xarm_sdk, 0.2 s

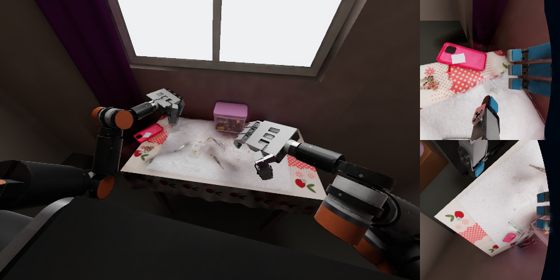R 471 -109 110, 9 -45 -89, -96 -28 4, 141, tips -102 -34 149, -164 -200 127, -134 -218 126, -105 -236 124. L 668 333 86, 0 32 -95, 97 24 8, 39, tips -100 65 136, -100 117 136, -73 131 134, -43 141 126. Base. Head 12 46. Camera 126 13 553, 68 15 -72, 22 -98 0
right.set_servo_cartesian([471.4, -108.8, 110.5, 177.6, -27.2, -72.9])
right.set_gripper_position(843)
right.move_thumb(-102.2, -33.6, 149.5)
right.move_index(-163.7, -200.2, 127.0)
right.move_middle(-133.9, -217.8, 125.6)
right.move_ring(-104.5, -235.6, 123.5)
left.set_servo_cartesian([668.3, 332.9, 86.1, 175.2, -17.8, 105.6])
left.set_gripper_position(227)
left.move_thumb(-99.8, 64.6, 136.1)
left.move_index(-100.2, 117.0, 136.0)
left.move_middle(-72.9, 131.5, 133.8)
left.move_ring(-43.2, 140.9, 126.3)
base.move(0.0, 0.0, 0.0)
head.move(11.9, 45.7)

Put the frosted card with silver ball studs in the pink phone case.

right.set_servo_cartesian([471.3, -108.8, 110.3, 177.5, -27.2, -73.0])
right.set_gripper_position(847)
right.move_thumb(-101.6, -33.7, 149.5)
right.move_middle(-134.0, -217.9, 125.5)
right.move_ring(-104.7, -235.8, 123.4)
left.set_servo_cartesian([671.0, 340.8, 89.4, 175.8, -16.5, 109.9])
left.set_gripper_position(241)
left.move_thumb(-99.9, 64.8, 136.0)
left.move_middle(-72.4, 130.6, 133.4)
base.move(-0.1, 0.3, 0.0)
head.move(11.8, 45.7)
